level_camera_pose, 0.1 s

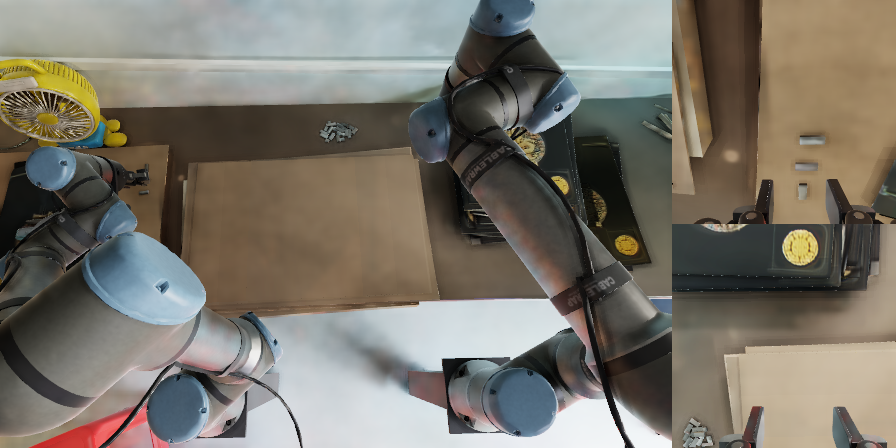R 217 714 452, 0 100 0, 2 0 -100, 48. L -509 894 431, -5 94 34, -99 1 -16, 38. Camera 1002, -1 94 34, 100 1 0
R554679363500600500502500400048 L373723358495594534401501484038

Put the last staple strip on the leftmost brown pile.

L380713352495594534401500484038
